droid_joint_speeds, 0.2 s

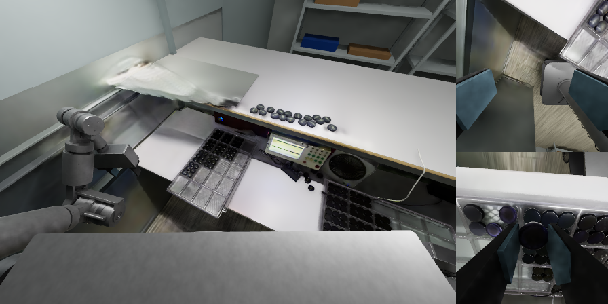R joints 74 -62 115 110 32 -104 11, 94 -656 84, 0 0 -100, 38 92 0, 29. L joints -121 -89 106 -109 -15 139 -25, 402 408 203, -1 -1 -100, 1 -100 1, 82. Torso joints 89. Base. Camera 74 -1 752, 62 -1 -79, -1 -100 0

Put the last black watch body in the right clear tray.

[-0.14, 0.25, 0.59, -0.64, 0.24, 0.28, -0.47, 0.70, 0.00, 0.00, 0.00, 0.00, 0.00, 0.00, 0.00, 0.00, 0.000, 0.000, 0.000, 0.00]
